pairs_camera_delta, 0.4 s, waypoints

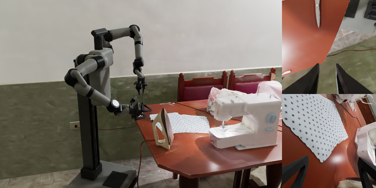R 41 122 1669, 89 20 41, 44 -58 -68, 74. L 2 0 2020, 0 94 33, -98 -7 18, 25. Camera 818, 0 -94 -34

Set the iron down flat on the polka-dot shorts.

R: position x=+5 y=+21 z=-25 rotation rx=+13.6 ry=+17.5 rz=-1.5 grip=-6 | L: position x=+0 y=+0 z=+0 rotation rx=+0.0 ry=+0.0 rz=+0.1 grip=+1
